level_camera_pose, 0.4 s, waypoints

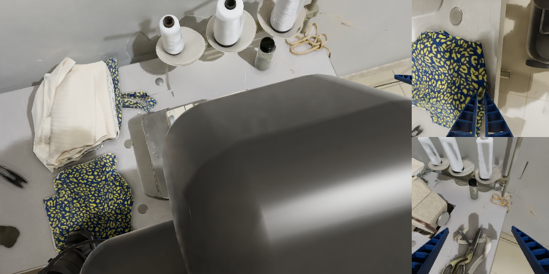R 368 675 304, -51 59 63, 77 -1 64, 101. L -263 899 10, 7 92 39, 28 35 -89, 9. Camera 918, 0 95 30, 100 0 0
R592669326449559563577499564101 L434725252507592539528535411009

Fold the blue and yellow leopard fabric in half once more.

L433712255515598512530508405000
